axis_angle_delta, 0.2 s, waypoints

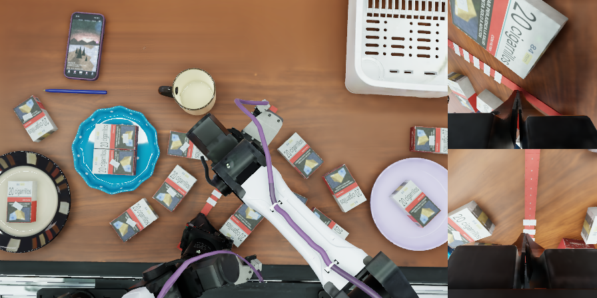R 300 -19 46, 19 -6 -98, -55 -83 -6, 0. L 184 45 15, 44 -29 -85, -83 24 -51, 0. Camera 278 -22 844, 8 2 -100, 0 -100 -2

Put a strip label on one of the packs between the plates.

right position: -0.1 -0.2 -1.1; rotation: -0.54 0.68 -0.50 0.8; gripper: 3.5
left position: -0.1 0.2 -0.2; rotation: 0.25 0.93 0.27 1.2
